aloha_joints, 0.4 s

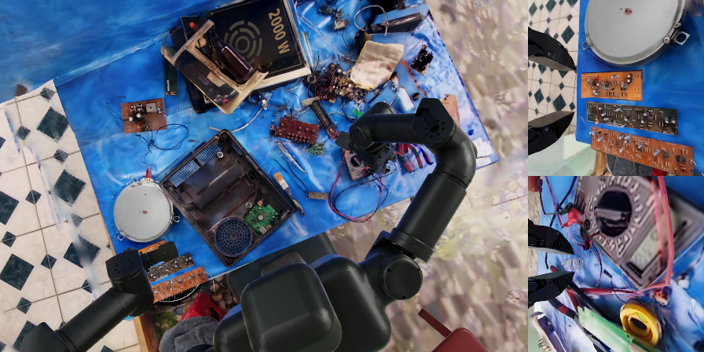R joints 80 -120 -32 -101 -117 63 -37, 177 -490 25, -33 -42 -84, 52 -83 21, 24. L joints -131 60 -163 -141 23 62 -35, 290 375 111, 3 27 -96, -99 13 1, 58. Camera 245 -57 1401, 7 -4 -100, -49 -87 0
[-2.294, 1.045, -2.849, -2.462, 0.406, 1.083, -0.617, 0.62, 1.401, -2.087, -0.556, -1.765, -2.046, 1.107, -0.652, 0.26]

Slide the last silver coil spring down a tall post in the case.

[-2.294, 1.045, -2.849, -2.462, 0.406, 1.083, -0.617, 0.61, 1.404, -2.089, -0.559, -1.766, -2.025, 1.104, -0.636, 0.12]
